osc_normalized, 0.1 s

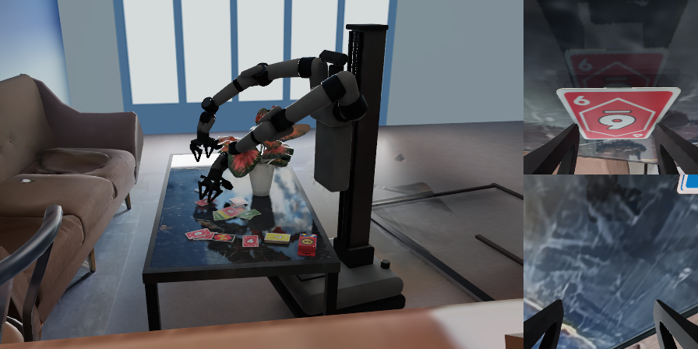R 430 -436 113, 3 -9 -100, 85 53 -2, 66. L 493 -152 23, 47 21 -86, -40 92 1, 53. Camera 924 1693 820, -33 -88 -34, -94 35 0

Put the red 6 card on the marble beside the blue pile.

[0.000, 0.000, 0.000, 0.000, 0.000, 0.000, -0.51, 0.000, 0.000, -0.011, 0.000, 0.000, 0.000, -0.10]
